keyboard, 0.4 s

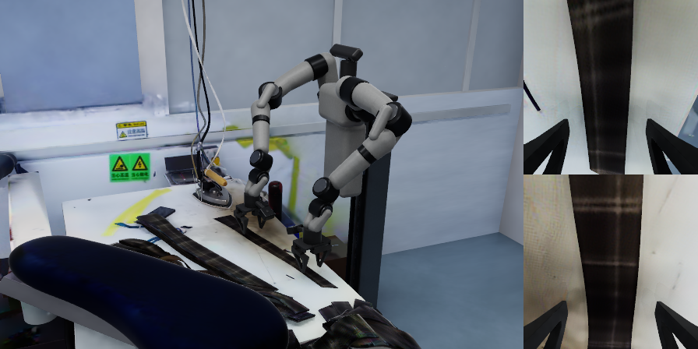R -33 800 1634, 0 100 0, -82 0 -58, 71. L 153 809 1384, 0 100 1, 85 -1 53, 62. Camera 837, 0 34 94, 100 0 0

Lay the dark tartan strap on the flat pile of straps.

R> a2 f10 w1 L> f7 w1
